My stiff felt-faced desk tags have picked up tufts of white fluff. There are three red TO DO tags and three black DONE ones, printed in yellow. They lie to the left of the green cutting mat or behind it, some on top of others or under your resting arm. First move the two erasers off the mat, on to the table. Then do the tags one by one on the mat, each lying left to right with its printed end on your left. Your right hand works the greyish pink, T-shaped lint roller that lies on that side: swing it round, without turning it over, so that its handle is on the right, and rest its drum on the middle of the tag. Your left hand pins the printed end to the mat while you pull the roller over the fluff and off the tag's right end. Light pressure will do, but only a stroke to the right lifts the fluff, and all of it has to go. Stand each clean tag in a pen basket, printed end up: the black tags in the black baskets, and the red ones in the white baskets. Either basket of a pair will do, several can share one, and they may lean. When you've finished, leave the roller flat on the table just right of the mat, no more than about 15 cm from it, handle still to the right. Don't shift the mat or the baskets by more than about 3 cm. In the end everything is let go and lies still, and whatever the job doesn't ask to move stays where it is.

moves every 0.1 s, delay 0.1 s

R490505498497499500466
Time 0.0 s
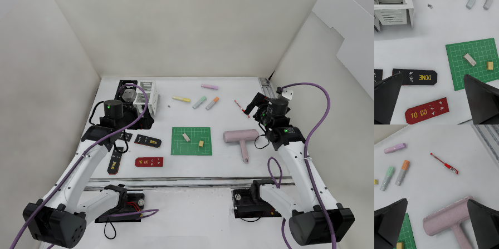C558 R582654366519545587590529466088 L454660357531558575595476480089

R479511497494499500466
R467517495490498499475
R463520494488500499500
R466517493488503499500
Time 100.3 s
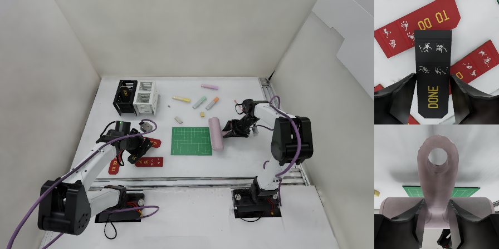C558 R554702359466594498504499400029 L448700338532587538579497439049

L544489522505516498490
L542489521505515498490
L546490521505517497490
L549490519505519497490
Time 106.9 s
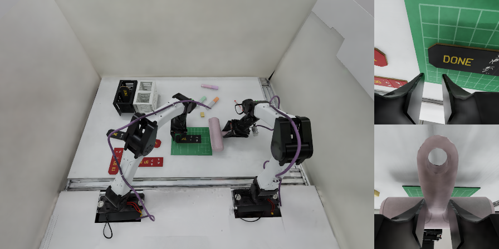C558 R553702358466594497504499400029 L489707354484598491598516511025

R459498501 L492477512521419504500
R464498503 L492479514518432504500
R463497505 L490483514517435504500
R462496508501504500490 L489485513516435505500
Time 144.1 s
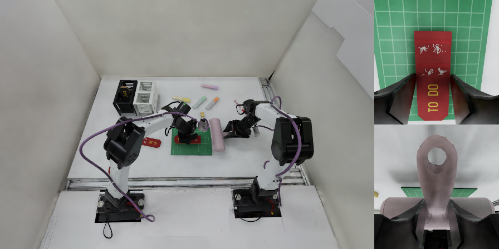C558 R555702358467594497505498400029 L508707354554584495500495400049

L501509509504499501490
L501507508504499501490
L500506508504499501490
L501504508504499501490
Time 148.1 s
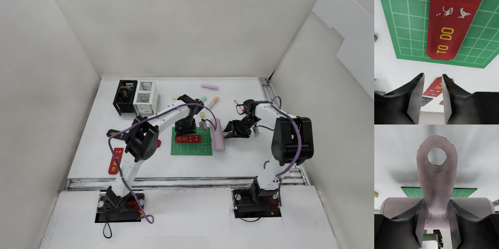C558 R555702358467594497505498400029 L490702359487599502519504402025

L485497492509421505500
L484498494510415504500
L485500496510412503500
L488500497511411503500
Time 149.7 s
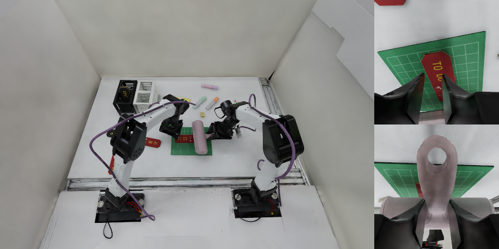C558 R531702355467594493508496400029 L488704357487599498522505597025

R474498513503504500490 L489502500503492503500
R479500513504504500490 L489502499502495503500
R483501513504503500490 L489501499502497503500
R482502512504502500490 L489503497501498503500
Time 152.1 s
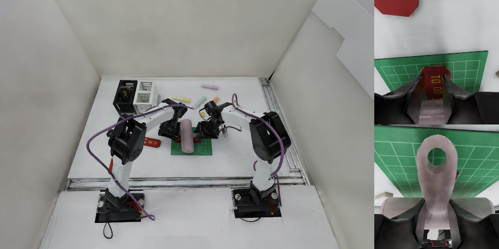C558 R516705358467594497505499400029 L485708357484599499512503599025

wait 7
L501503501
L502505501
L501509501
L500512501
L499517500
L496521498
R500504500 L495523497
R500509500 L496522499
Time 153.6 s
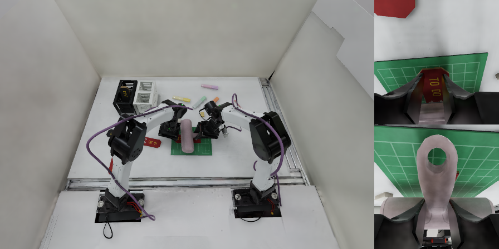C558 R516705358467594497505499400029 L485710357485599500512502599025

R500513500 L498519499
R500515499 L498518499
R501516499500500499490 L497518499
R503516498500500498490 L497518499
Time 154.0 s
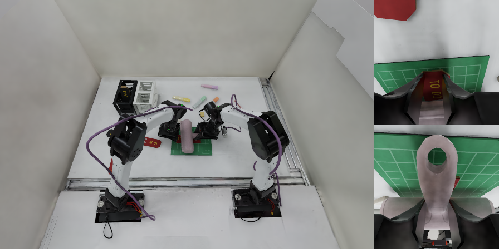C558 R516708358468595497505498400029 L484711357485599500512502599025

R505515499501500496490 L497518498
R506515498501500494490 L497518498
R508517498501500493490 L497518498
R509518498501500492490 L497518498
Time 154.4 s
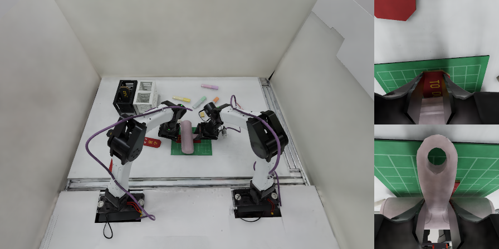C558 R516709358468595496505498400029 L484711357486599501512501599025

R512519498501500491490 L497518498
R516521498501500490490 L497518498
R520521498501500490490 L497518498
R523521498501500490490 L497518498
R527521498501501490490 L497518498
R530521496500501490490 L497518498
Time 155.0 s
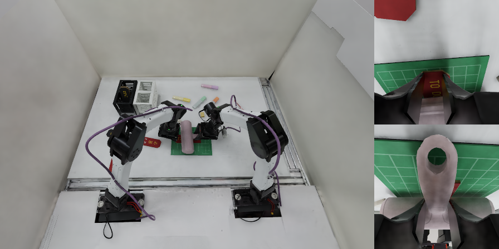C558 R516709358468595497506498400029 L484711357486599501511501599025

R533521496500501489490 L497518498
R536520497500501489490 L497518498
R539520497500502488490 L497518498
R542520496500502487490 L497518498
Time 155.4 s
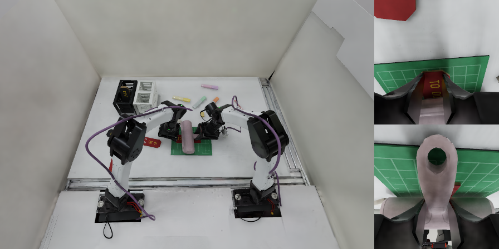C558 R517709358465594497507499400029 L484711357486599501511501599025

R545519496500502486490 L497518498
R548519496500502484490 L496518497
R548519495500502484490 L496518497498501502500
R548519494500501484490 L496518497498501503500
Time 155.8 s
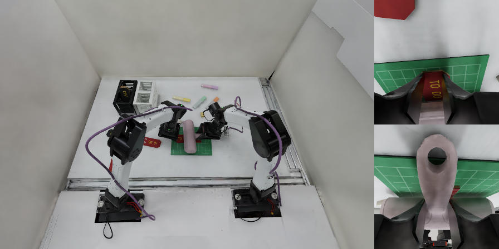C558 R519709359463593497506499400029 L485711357486599501511501599024

R549519493500501484490 L495518497498501503500
R548519493500501484490 L495518497498501503500
R547519492500501484490 L495518497498501503500
R546518491500500484490 L495518497498501503500
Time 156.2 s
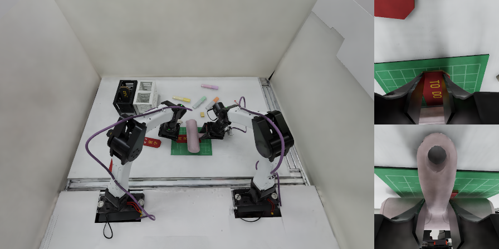C558 R524709360463593498505500400029 L485711357487599501511501599024

R547519491499500484490 L495518497498501503500
R547519491499500484490 L495518497498501503500
R547519490499500484490 L495518497498501503500
R547519490499500484490 L494518497498501503500
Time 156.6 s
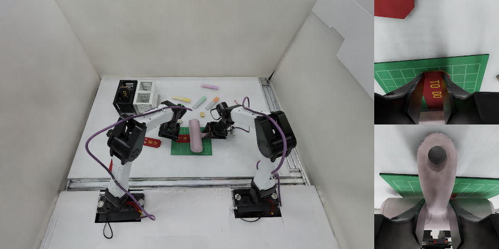C558 R528709360463593499505501400029 L485711357487599501511501599024

R547519489498500484490 L494518497498501503500
R546519489498500484490 L494518497498501503500
R547516488498500487490 L494518497498501503500
R548514488498500489490 L494518497498501503500
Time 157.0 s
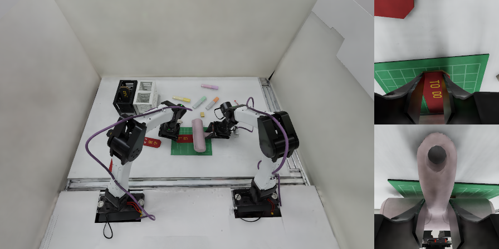C558 R532709361463593499505501400029 L485711357487599501511501599024

R551511488497500491490 L494518497498501503500
R548508487497499494490 L494518497498501503500
R541499487498498497490 L497508497498501503500
R537492486499497499490 L499498497498501503500
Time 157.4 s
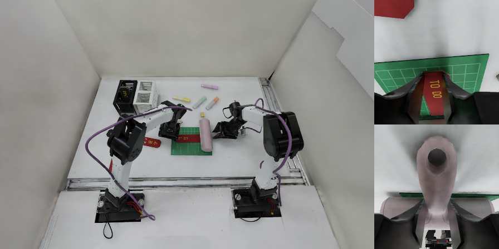C558 R543710361464593499502500400029 L485711357487599501511500599024

R534480486499497498490 L500489498498501503500
R530469486499497498490 L500480499499501503500
R518471488500496499490 L502483498498499496540
R509476493501496500490 L502491495497498490540
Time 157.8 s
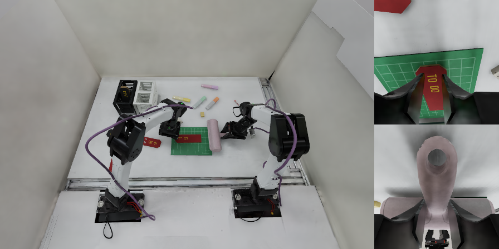C558 R553708360466594497501498400029 L486708359487599502511500599030

R503485494501496500490 L503496493496496483540
R501491493 L506495494497495478520
R501491495 L513491498499495474515
R501491497 L518490501501496473506
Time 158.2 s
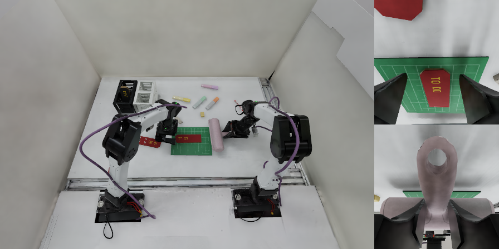C558 R554705359466594496504497400029 L484709357498600497505503600079

R501492498 L521490501501497472500
R501492500 L521491501501497471500
R501495501 L519495502501499477500
L516498502502500484500
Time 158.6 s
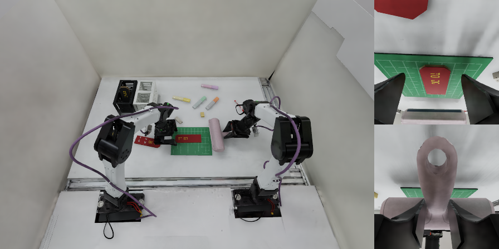C558 R555703358466594497505498400029 L485709356519598496499504600082

L515496503503502489500
L513499500502502493500
L510501499501502494500
L508502498501502495500
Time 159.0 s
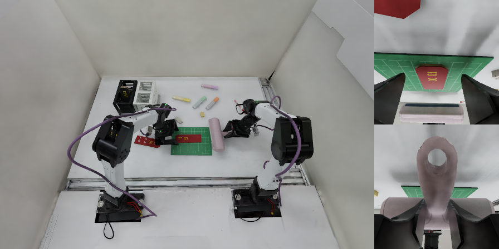C558 R555702358466594497505499400029 L487710358527596498498502600082

L507505497500502496500
L507506496500502496500
L507506497499502497500
L506508496499502497500
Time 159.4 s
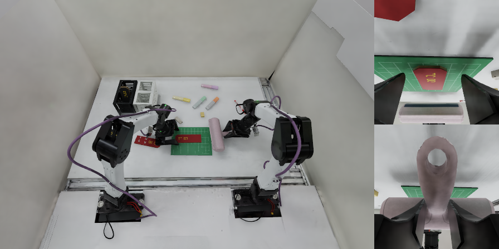C558 R555702358466594497505499400029 L488711358528596500498501600082

L506506496499502497500
L506506495498502497500
L506506494498502497500
L506505494498502498500
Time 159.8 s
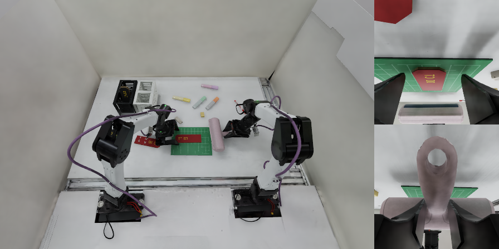C558 R555702358466594497505499400029 L488712358528596501498500600082

L505505494498502498500
L505505494497502498500
L505505495498502498500
L504505495498502498500
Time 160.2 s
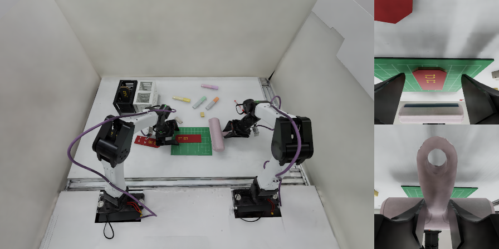C558 R555702358466594497505499400029 L488712358529596500498500600082

L503503496
L502501498
L502500499
hold
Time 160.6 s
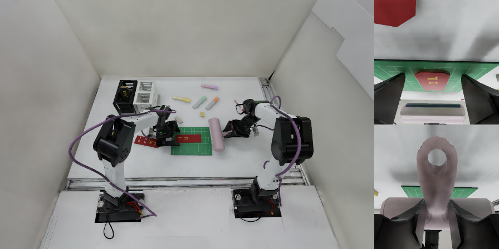C558 R555702358466594497505499400029 L489713357531595499499502600082

hold
hold
L502500500500500501489
L504500501500500501489
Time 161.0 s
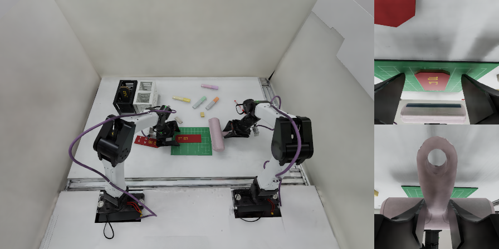C558 R555702358466594497505499400029 L489713357531595498500502600080

L503500501500500501461
L502500500500499501468
L502500500499499501477
L501500499499499501492
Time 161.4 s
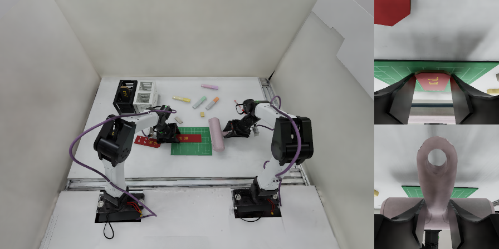C558 R555702358466594497505499400029 L490713358531595499500501600049

L501500499499499501492
L501500499499499501492
L499491499
L497481498
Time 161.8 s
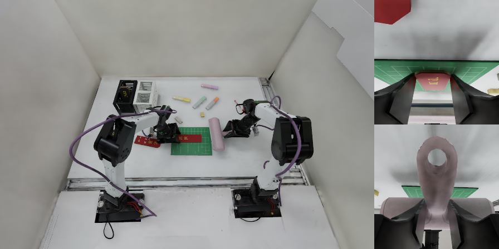C558 R555702358466594497505499400029 L490713357531595499500501600049

L496469508506503500490
L496458520514506498490
L495446530522509496490
L495437535528512495490
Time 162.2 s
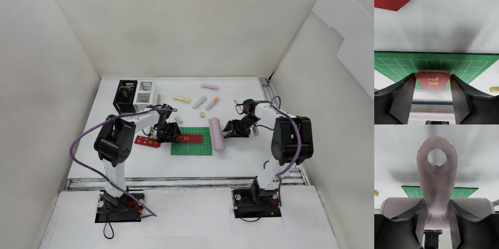C558 R555702358466594497505499400029 L490710357531595498503501600049

L491431538531513496490
L488430540533513497490
L486432539533513499490
L484433537533513501490
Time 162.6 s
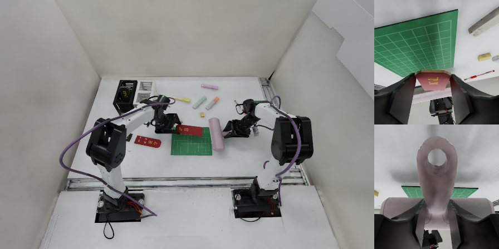C558 R555702358466594497505499400029 L490697364535593512513483598049

L483432537534513502490
L481430537535513503490
L480429536536513504490
L479428535537512505490
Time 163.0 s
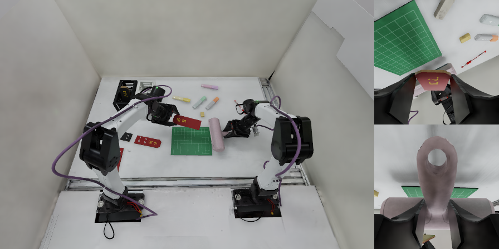C558 R555702358466594497505499400029 L487683372537589529527460588049

L477428534537511507490
L476427532537511508490
L474427532537510510490
L472427531537510511490
